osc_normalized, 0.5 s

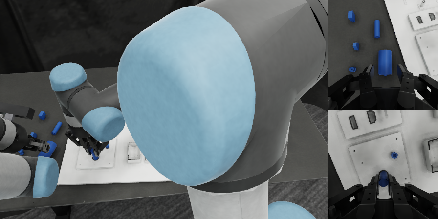R 348 143 57, 1 0 -100, -36 -93 0, 15. L 371 301 75, 40 -15 -91, -36 -93 0, 44. Camera -130 2 726, 67 -10 -74, -15 -99 0

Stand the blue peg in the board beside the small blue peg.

[-0.001, -0.003, -0.002, -0.007, 0.009, 0.000, 0.30, 0.000, 0.000, 0.000, 0.000, 0.000, 0.000, -0.03]
